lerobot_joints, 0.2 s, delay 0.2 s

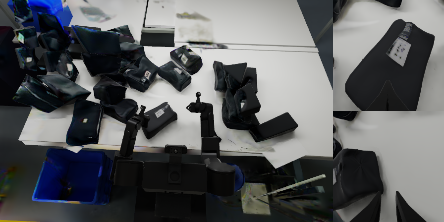R joints -29 3 4 -82 -40 -2 84, 532 -91 114, 35 60 -72, 25 -80 -55, 19. L joints 9 -19 -4 116 36 -4 -75, 423 185 155, 64 -39 -66, -40 -91 15, 0. Camera -149 20 1331, 47 3 -88, 6 -100 -1
{"right_j1.pos": -29.5, "right_j2.pos": 2.5, "right_j3.pos": 4.2, "right_j4.pos": -82.1, "right_j5.pos": -40.2, "right_j6.pos": -1.6, "right_j7.pos": 84.0, "right_grip.pos": 19, "left_j1.pos": 9.2, "left_j2.pos": -18.7, "left_j3.pos": -3.7, "left_j4.pos": 115.9, "left_j5.pos": 35.6, "left_j6.pos": -4.2, "left_j7.pos": -75.2, "left_grip.pos": 0}

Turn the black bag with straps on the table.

{"right_j1.pos": -41.7, "right_j2.pos": 2.6, "right_j3.pos": 10.5, "right_j4.pos": -58.9, "right_j5.pos": -54.6, "right_j6.pos": -1.4, "right_j7.pos": 86.2, "right_grip.pos": 20, "left_j1.pos": 12.1, "left_j2.pos": -25.0, "left_j3.pos": -9.8, "left_j4.pos": 113.0, "left_j5.pos": 40.7, "left_j6.pos": -13.2, "left_j7.pos": -74.6, "left_grip.pos": 0}
